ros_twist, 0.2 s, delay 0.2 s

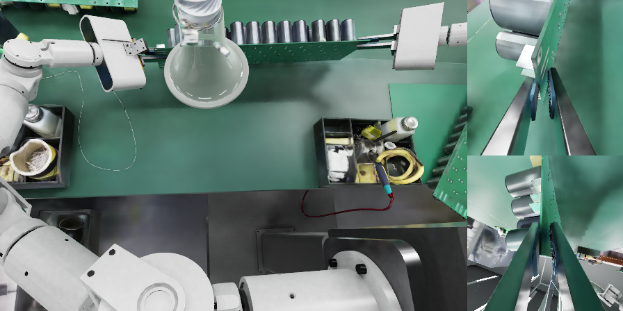R 586 -124 164, 30 72 -62, -95 17 -26, 10. L 547 434 124, 41 -69 -59, -91 -33 -25, 9. Camera 94 369 809, 25 -16 -96, -5 -99 15

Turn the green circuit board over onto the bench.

right_twist: {linear: {x: -0.016, y: 0.006, z: 0.009}, angular: {x: 0.02, y: 0.31, z: -0.09}}
right_gripper: {position: 0.000}
left_twist: {linear: {x: -0.036, y: 0.006, z: 0.008}, angular: {x: -0.11, y: 0.27, z: 0.10}}
left_gripper: {position: 0.000}
